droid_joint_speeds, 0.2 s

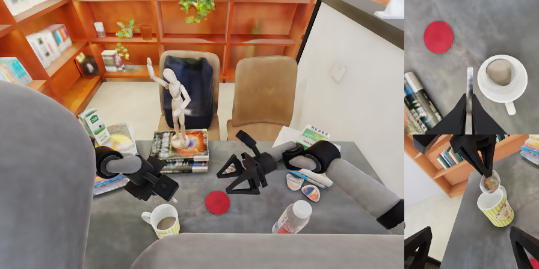R joints 2 48 -21 -125 29 34 -77, 342 -3 207, -35 91 -23, 83 19 -53, 82. L joints -41 84 -70 -127 -15 -10 -43, 325 160 177, -3 -43 -90, -81 54 -23, 5. Torso joints 699. Base. Camera 65 60 675, 69 0 -72, 1 -100 1

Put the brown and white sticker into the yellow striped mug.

[0.71, 1.04, 1.05, -0.54, 0.76, -0.69, 0.02, 0.07, -0.11, 0.12, -0.31, -0.50, 0.11, 1.23, 0.02, 0.99, 0.000, 0.000, 0.000, 0.00]
